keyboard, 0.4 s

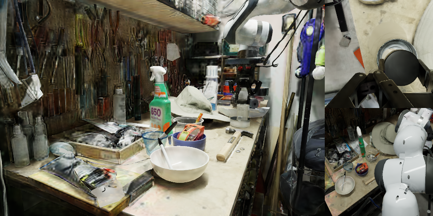R 343 159 952, -14 97 -21, -76 3 64, 49. Camera 266, 0 19 98, 100 2 0

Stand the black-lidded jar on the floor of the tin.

> a1 x41
